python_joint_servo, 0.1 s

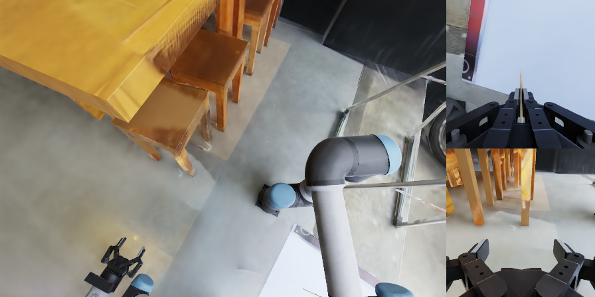R joints -185 -77 127 -168 -157 60, -472 -170 245, -10 93 -35, 99 10 0, 85. L joints -58 -97 107 -94 -95 -68, 309 25 266, -14 5 -99, 18 -98 -7, 3. Camera -187 79 1071, -18 34 -92, 88 47 0
right.servo_j([-3.236, -1.340, 2.210, -2.931, -2.739, 1.046])
right.gripper.move(0.085)
left.servo_j([-1.016, -1.696, 1.873, -1.634, -1.661, -1.194])
left.gripper.move(0.003)

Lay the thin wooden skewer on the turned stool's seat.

left.servo_j([-1.193, -1.735, 1.834, -1.603, -1.640, -1.367])
left.gripper.move(0.000)
